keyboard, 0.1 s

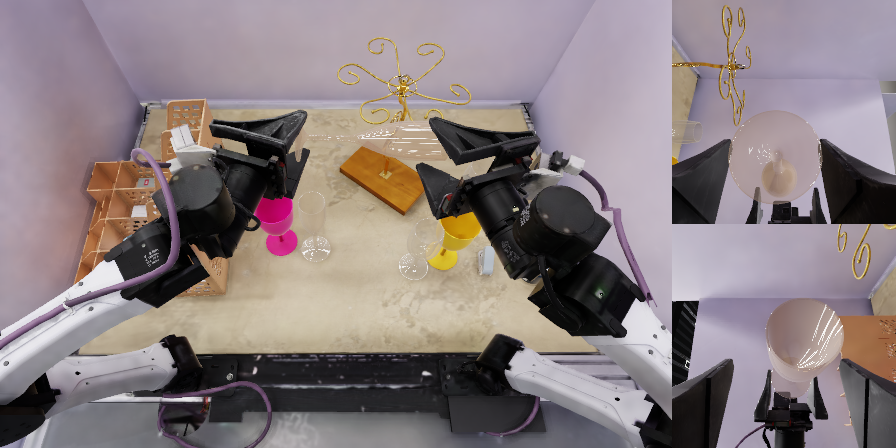R 137 417 348, -30 0 95, 0 100 0, 87. L -55 427 377, 30 2 95, 2 -100 2, 71. Camera 859, 0 88 48, 100 0 0

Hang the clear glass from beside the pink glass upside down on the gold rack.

R> a2 r2 w2 q1 l5 L> a9 f1 w3 i1 q1 j2 x19
